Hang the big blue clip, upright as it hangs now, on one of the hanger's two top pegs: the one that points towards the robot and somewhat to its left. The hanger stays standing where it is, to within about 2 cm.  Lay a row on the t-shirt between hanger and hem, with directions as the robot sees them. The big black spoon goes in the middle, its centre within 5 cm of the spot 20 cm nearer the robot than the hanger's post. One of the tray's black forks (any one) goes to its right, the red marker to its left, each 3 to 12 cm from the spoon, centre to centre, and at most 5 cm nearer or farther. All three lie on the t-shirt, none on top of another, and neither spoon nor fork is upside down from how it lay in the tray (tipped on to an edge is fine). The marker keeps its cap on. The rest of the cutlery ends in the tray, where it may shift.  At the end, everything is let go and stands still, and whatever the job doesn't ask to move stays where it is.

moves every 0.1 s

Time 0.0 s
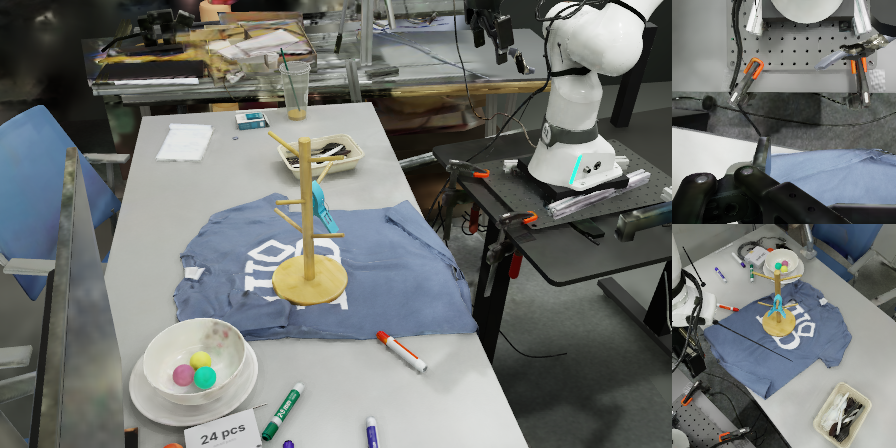C536 R581620557525596512531504405089e676545590

R490503496498497503500
R481506492496494506500
R464512485492488510500
R453516480490484513500
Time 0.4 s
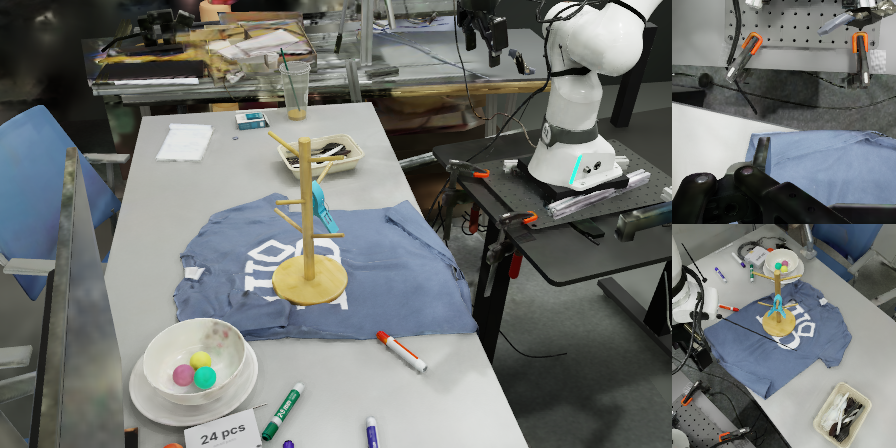C536 R575622555517598509537502407089e675545591

R440521475488481515500
R432524471487479517500
R428526469486478517500
R427527468486478516500
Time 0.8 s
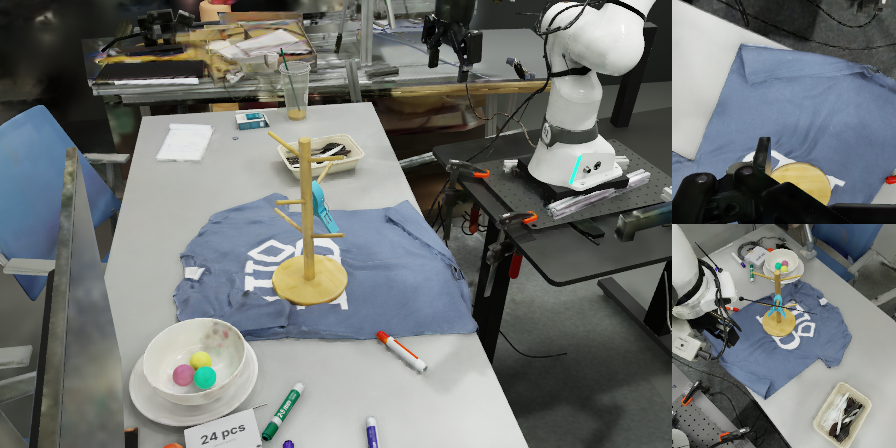C536 R555628546497600497555499417089e668542591

R426528467487479514500
R426528465487480513500
R425529464488482511500
R423528463489482510500
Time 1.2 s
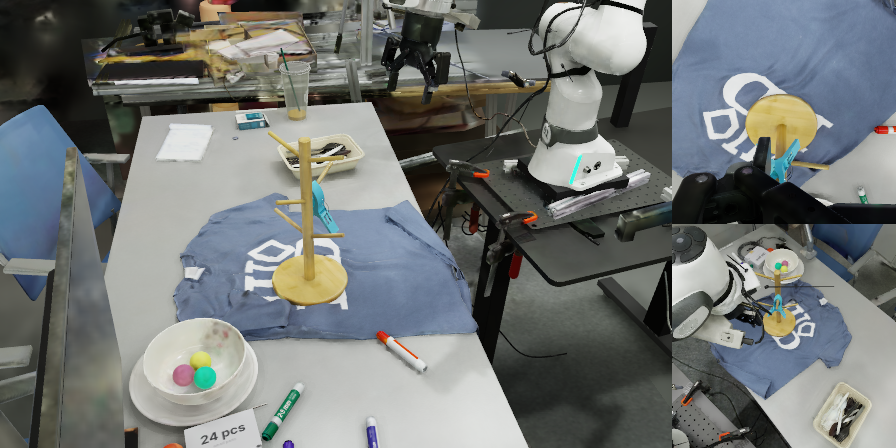C536 R535636536484597482571499429089e652537589

R420527463491484509500
R418527464492485508500
R424526467493487507500
R429524470495489506500
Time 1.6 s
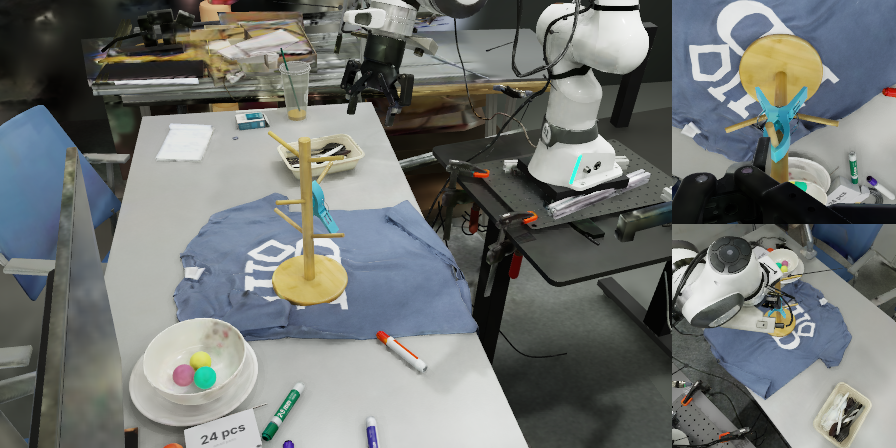C536 R516644527480593470580498440089e631535581

R441519476496491505500
R452514480497493504500
R466507487498495503500
R478502492499497503500
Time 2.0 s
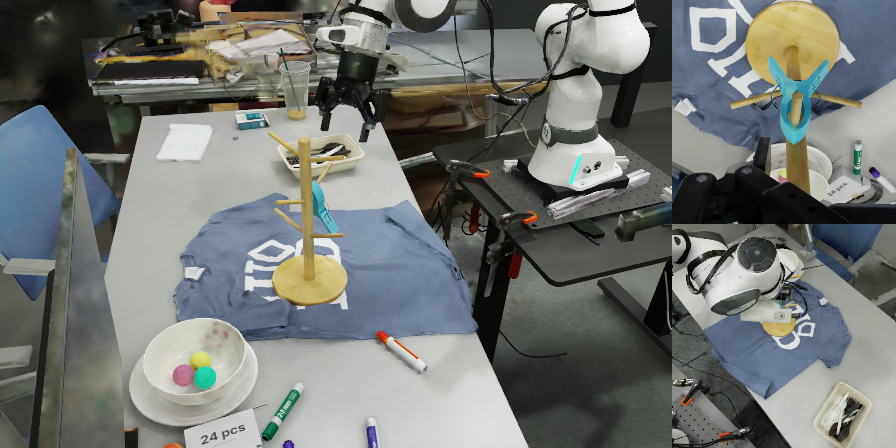C536 R504649522480592467583499445089e619537573

R486498495499498502500
R491496497
R492496497
R493497498
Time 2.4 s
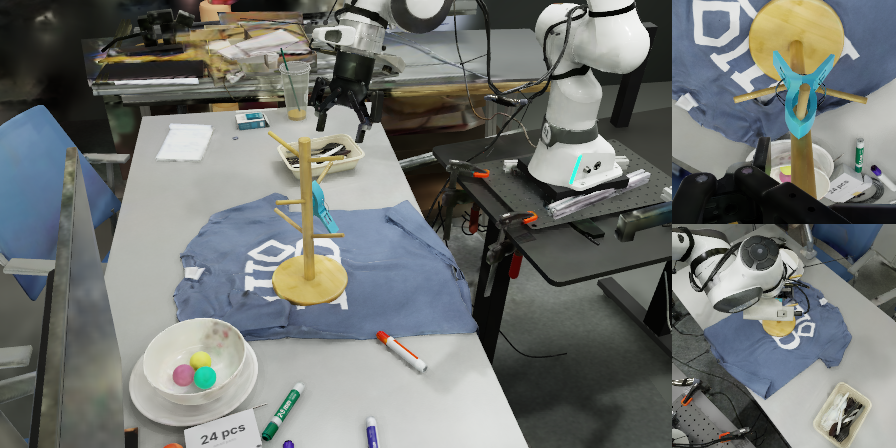C536 R503649521479592466584499446089e617538572

R494498498
R496500499
R498501499
hold
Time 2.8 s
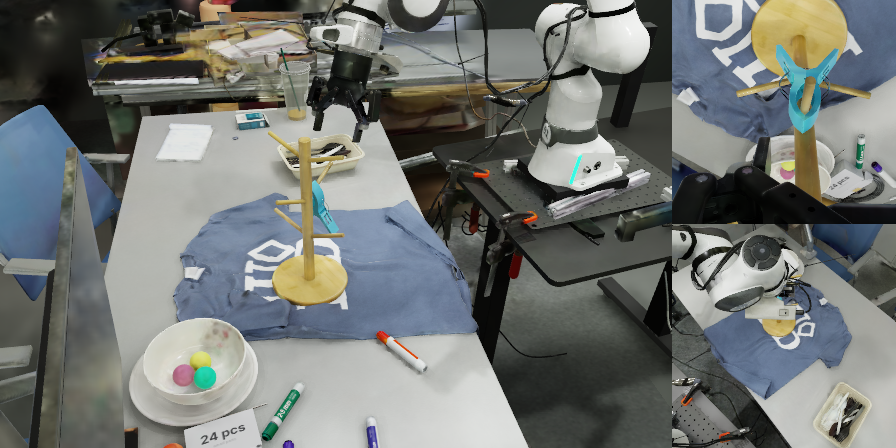C536 R501648521479591466584499446089e617538572

hold
hold
hold
hold
R497508497500500500470
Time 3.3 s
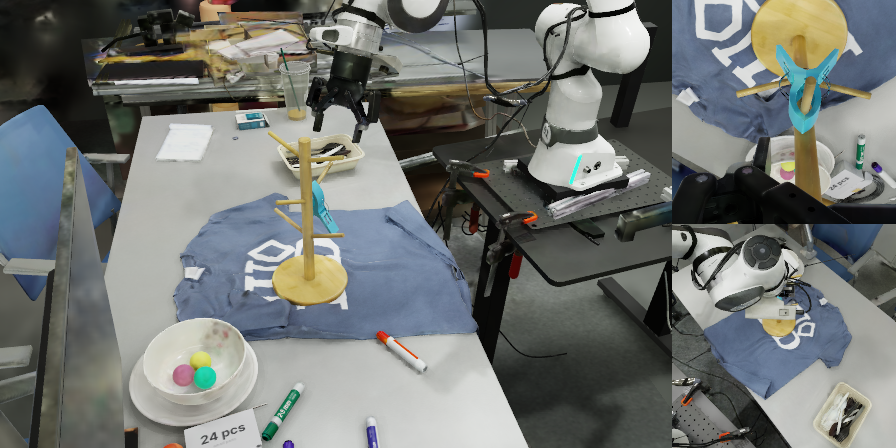C536 R501649521479591466584499446087e616538571

R493517494500501500470
R487528490500501500473
R482537488501501501483
R478542486501501501492
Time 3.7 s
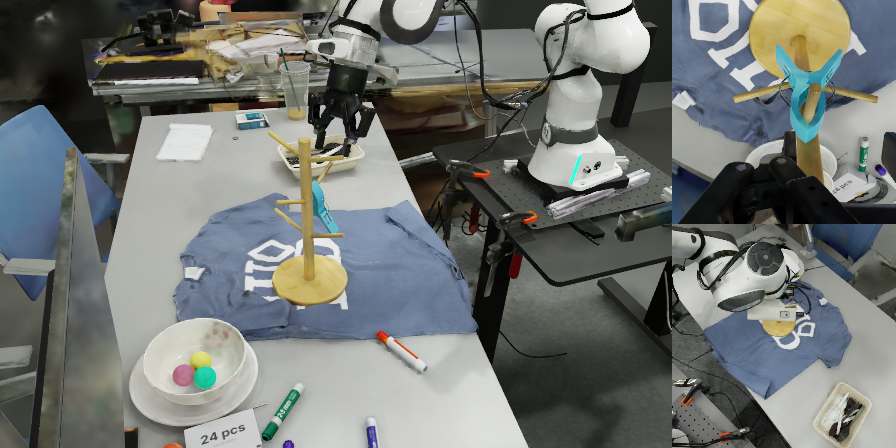C536 R499656518479591465584499445059e612540568

R477544484
R478540485
R480535486
R483527489
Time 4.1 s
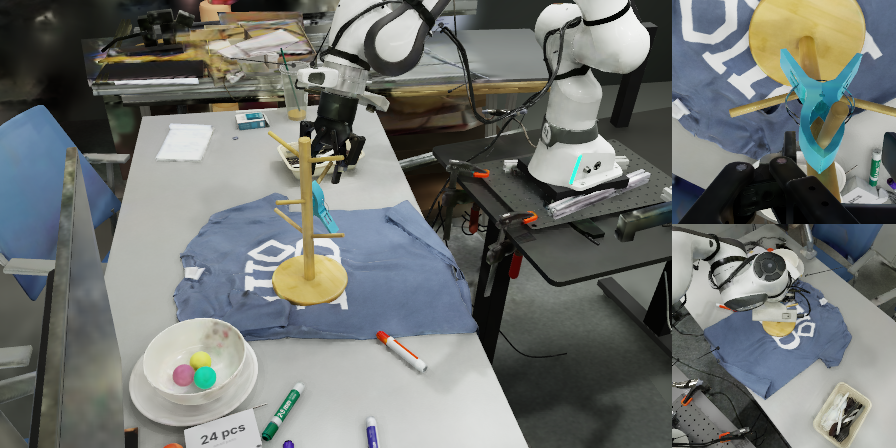C536 R494668514479592466584499445059e603545561

R486521492
R488518493
R490516494
R492511496
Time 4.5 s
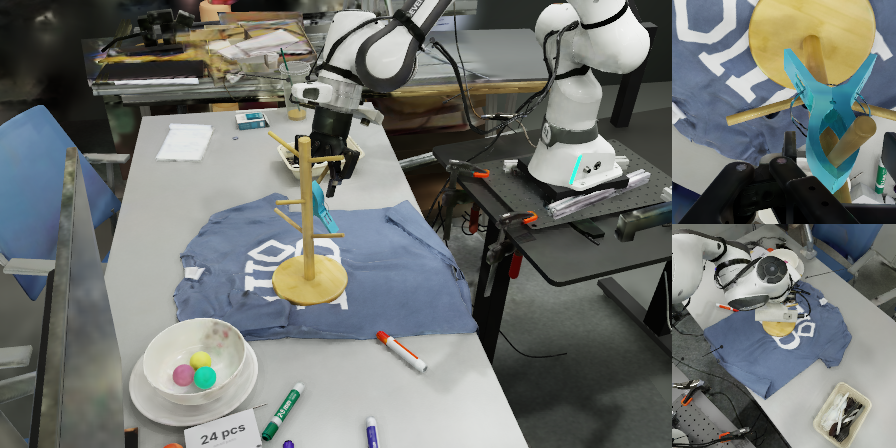C536 R492673512479592466584499445059e598549557

R494506497
R496502499
R497499499
R498498500
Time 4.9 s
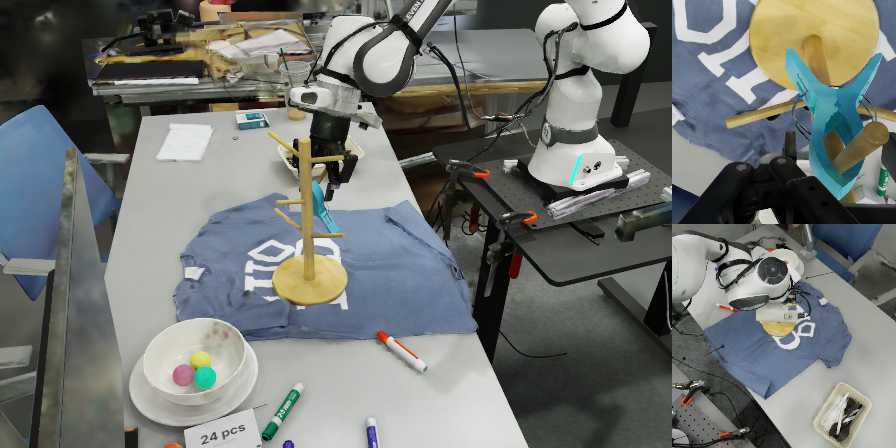C536 R491675511479592466584499445059e597550557

R498498500
R499499500500501501460
R499500500500501500460
R500500500500501500460
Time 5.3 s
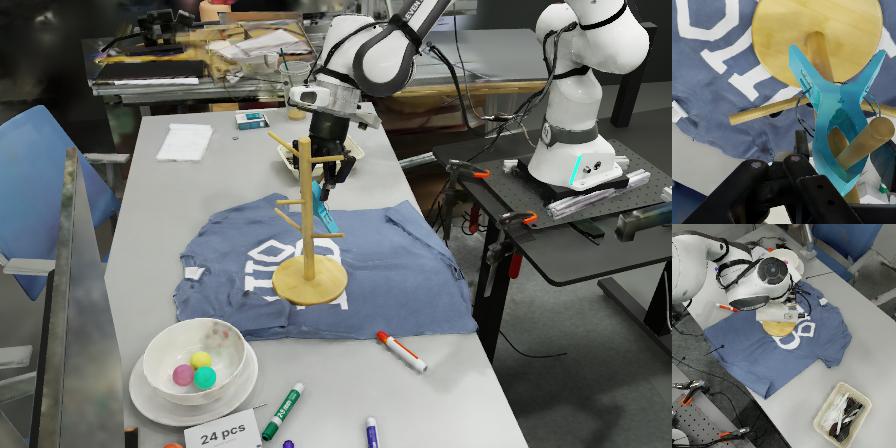C536 R491674511478591466583500445041e596550557

R501500500500501500460
R501500501500501500464
R501500500500501500468
R503496501500501500468
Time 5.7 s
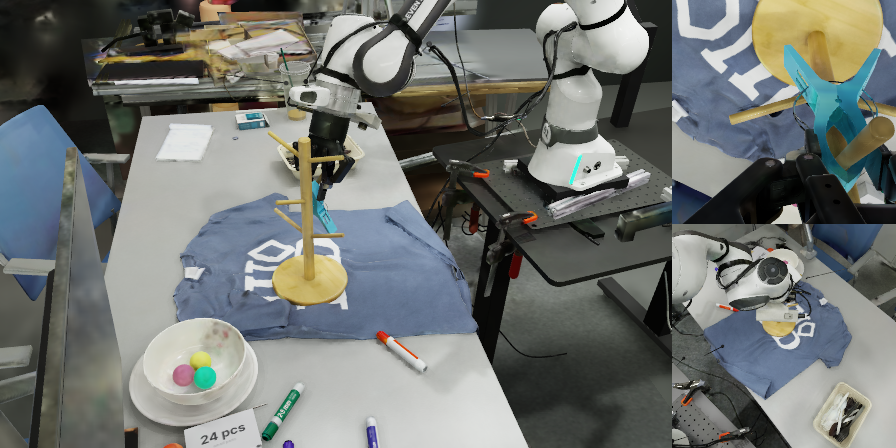C536 R490674511478591466583500445033e597549557

R504491502500501500468
R506487503
R508483504
R513480511
R518479518
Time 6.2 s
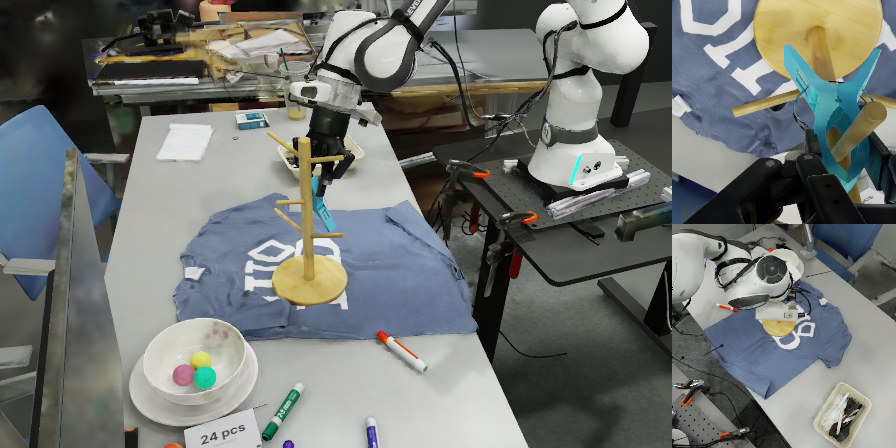C536 R490671512476591466583500444033e598548558

R523478526
R527478532
R530478534
R532478534
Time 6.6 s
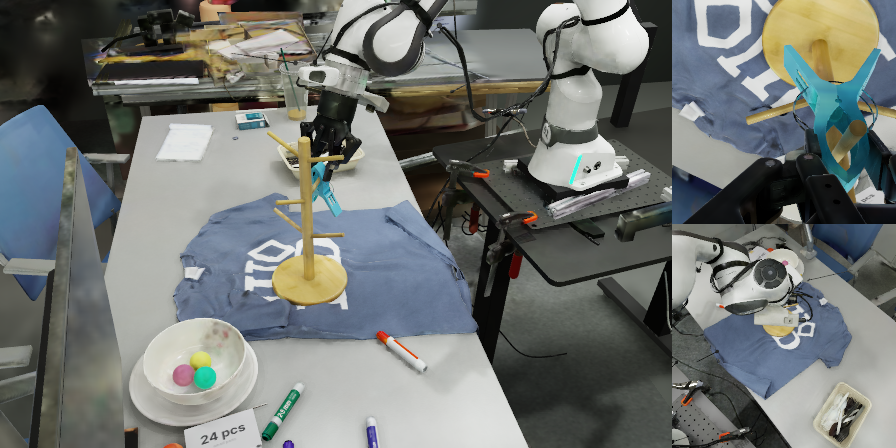C536 R494666519475591466582501443033e604544563

R533478533501498498490
R534478533500497497490
R535478530500499497490
R536477528500501497490
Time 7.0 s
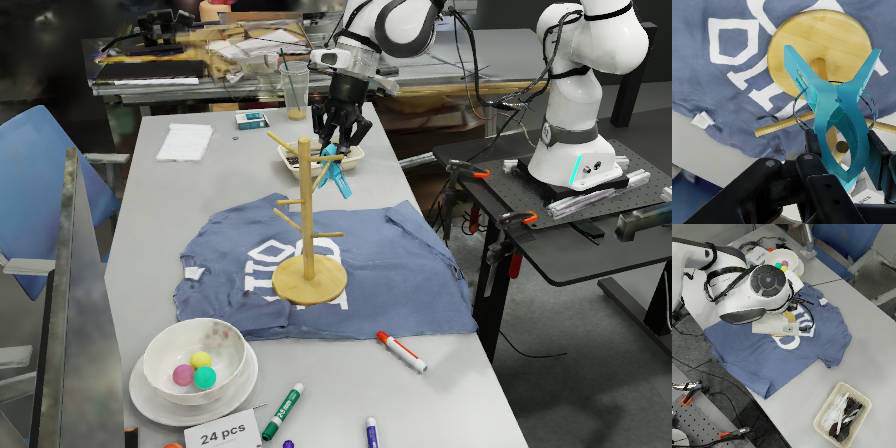C536 R499661528475591467582502442033e611540569

R539476514500509497490
R542476500499515497490
R544475487499522498490
R537481485500519499490
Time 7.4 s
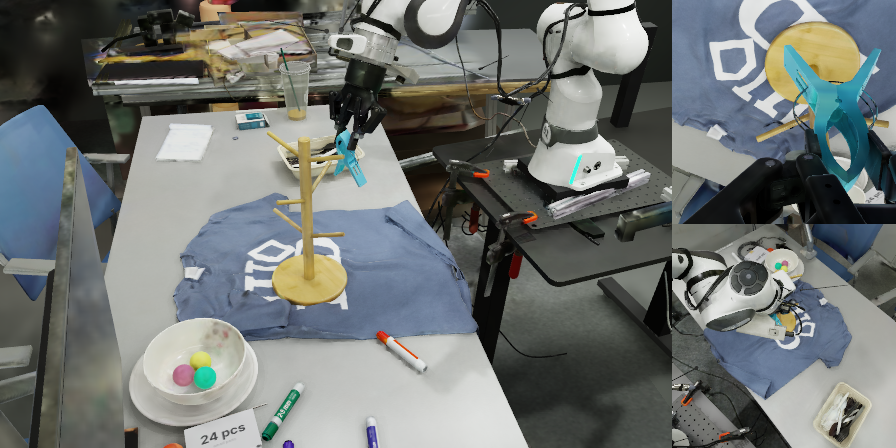C536 R507655528472592471572500430033e621537574

R537482482500521500490
R529486489500517500490
R529485489500521500490
R524488494500518500490
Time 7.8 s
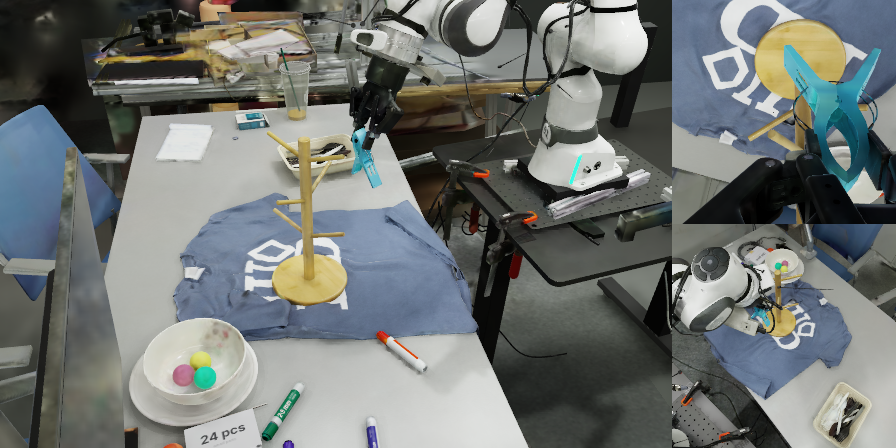C536 R515650521467591477557500418033e629535576

R526485490500522500490
R522488493500518500490
R522485488500524500490
R522484484501530499490
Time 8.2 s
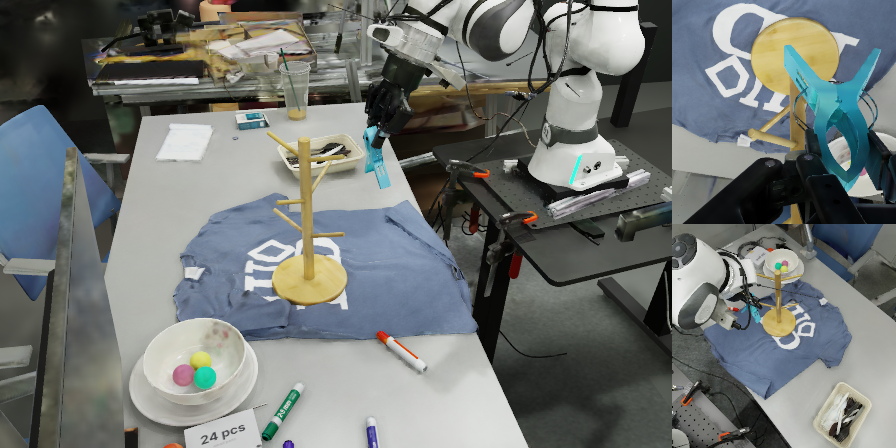C536 R520646515462591482539498408033e634535575

R519483479502535499490
R514482475502538499490
R502482473502540499490
R492484473502541499490
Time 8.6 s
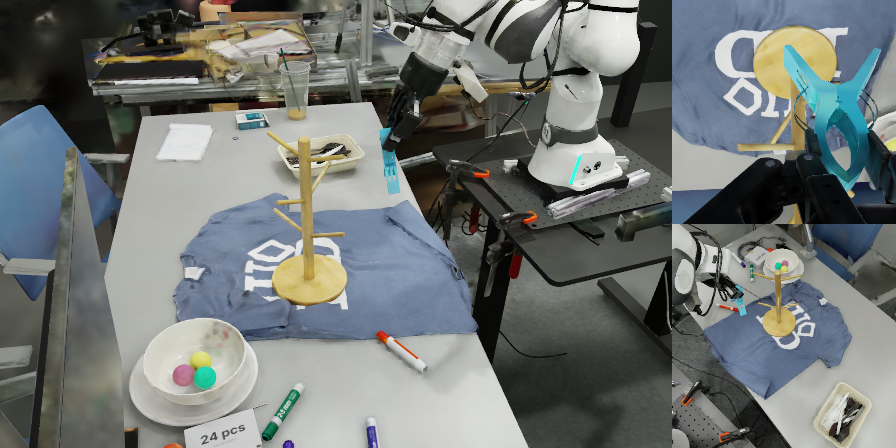C536 R525641505459591497504498400033e637535571

R481488471502541499490
R472492468502541499490
R468496468501538498490
R466499468501536498490
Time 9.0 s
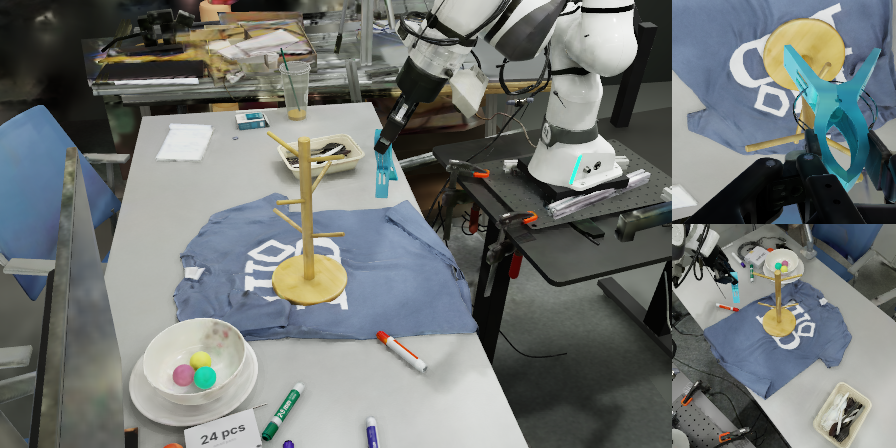C536 R521637495460591512466498406033e627537566

R465503477501530498490
R465506484502525498490
R468509495502518498490
R471510504503512499490
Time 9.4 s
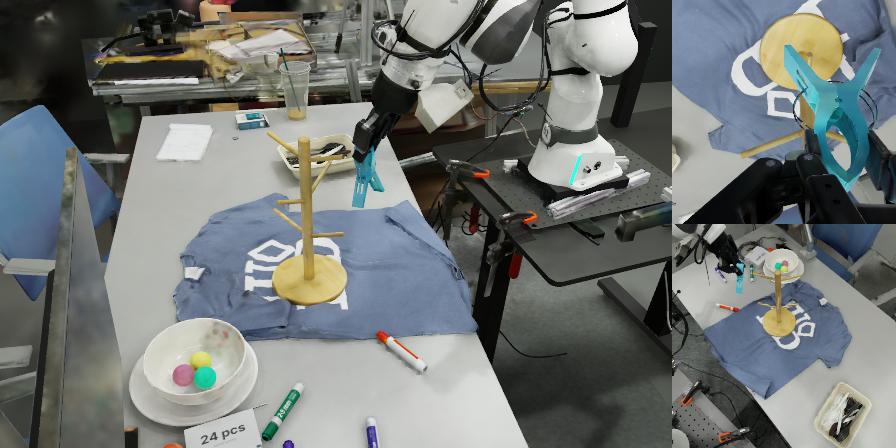C536 R513639489466592519445497416033e611541563

R480507507503507500490
R488503508504505500490
R494499508504503500490
R497497507505503501490
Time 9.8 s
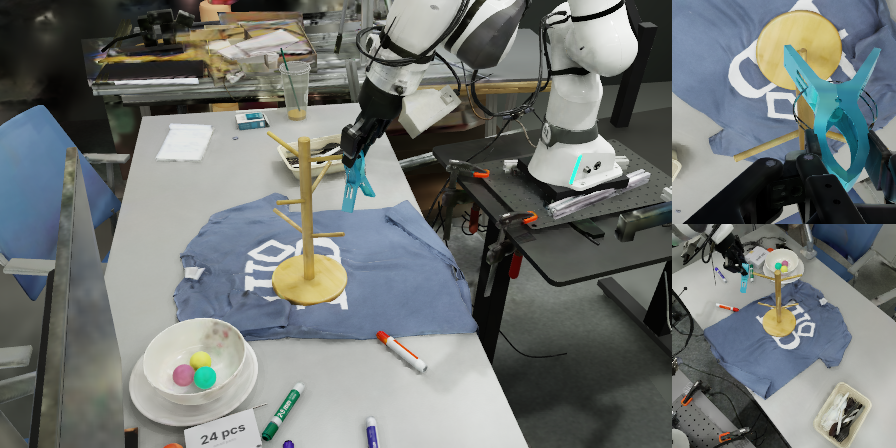C536 R509641489468593519443497418033e606543562

R498497508505502501490
R498498508505502501490
R498499506503502501490
R498500504
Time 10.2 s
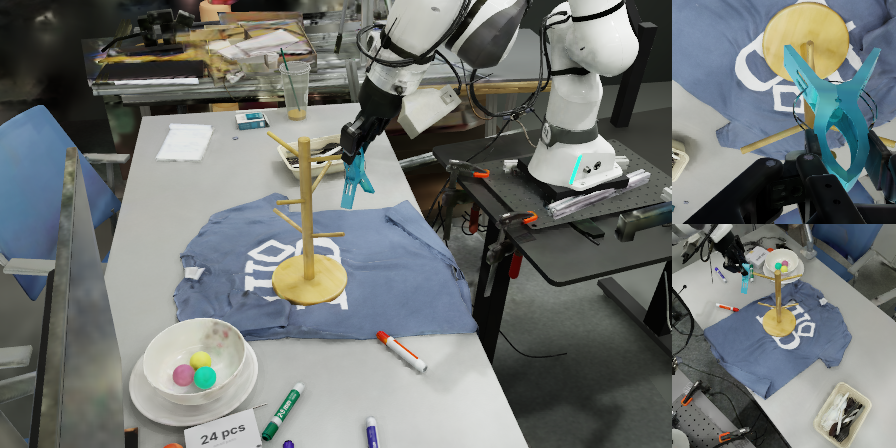C536 R509640491467592523441499419033e606543562

R498500502
hold
hold
hold
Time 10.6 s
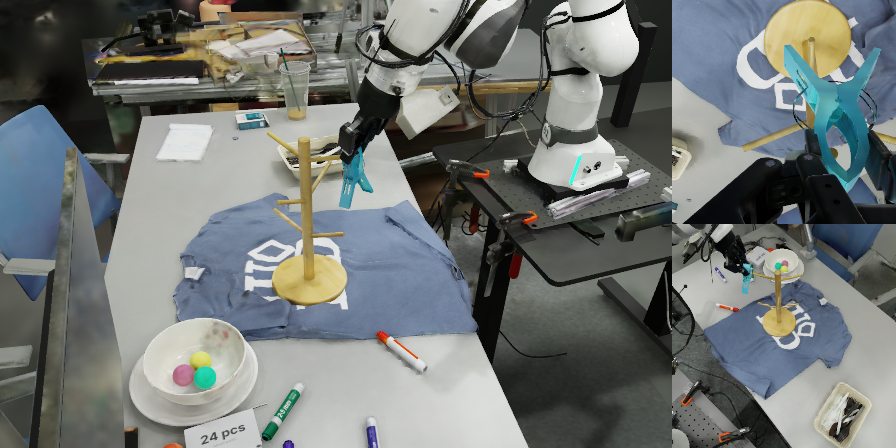C536 R508640491467591524441499419033e606543562

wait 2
R499502501500498500490
R497503502500495500490
R496505504500495500490
R494506504500494499490
R493506505499495500490
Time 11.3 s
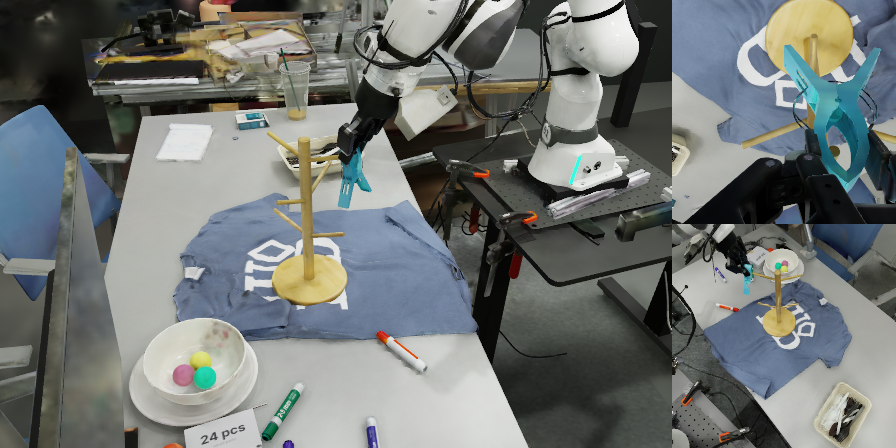C536 R508640492467591524442501418033e606543562

R493506504499496500490
R492506504499496500490
R492506504499496500490
R492505504498496500490
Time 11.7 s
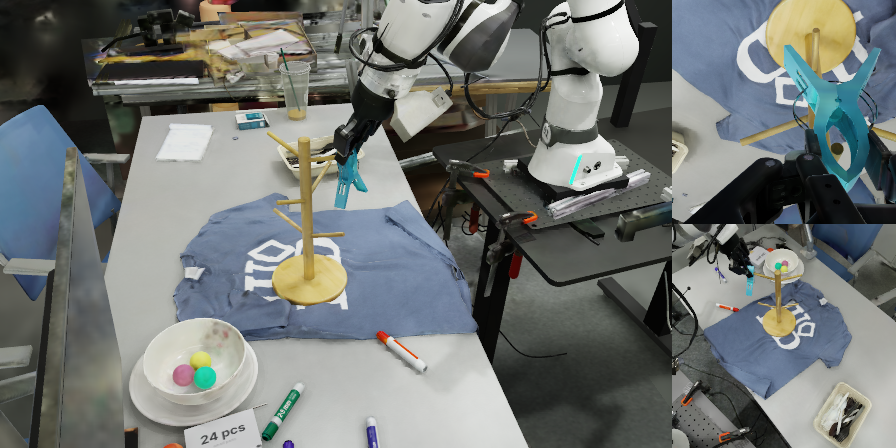C536 R506642493467591524443501418033e605544562

R491505504498497500490
R493504503498497500490
R495503502498497500490
R497502500498496500490
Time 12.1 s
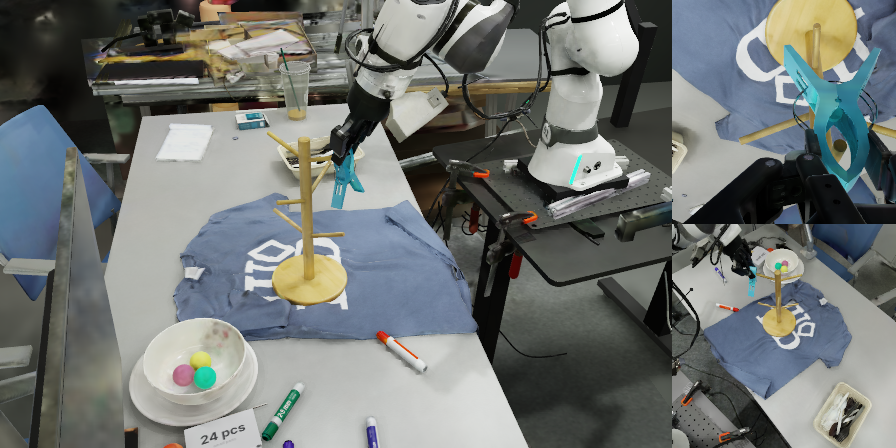C536 R505642495467591524443501418033e604544562

R497501499498496500490
R498501500498496500490
R498501500498497500490
R499502501
